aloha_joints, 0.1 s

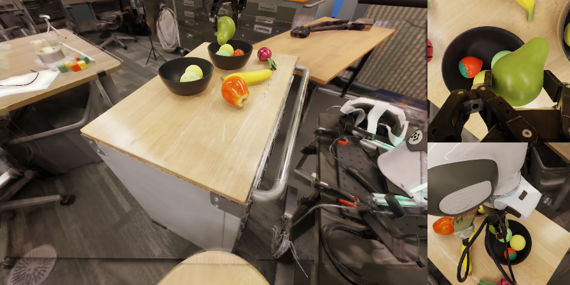R joints 4 16 -21 -101 5 116 22, 606 -160 141, -2 -2 -100, 65 76 -3, 67. Camera 370 446 305, 29 -61 -74, -91 -41 -2
[0.072, 0.282, -0.359, -1.763, 0.094, 2.021, 0.381, 0.77]

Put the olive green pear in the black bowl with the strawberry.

[0.058, 0.228, -0.391, -1.871, 0.108, 2.098, 0.463, 0.31]
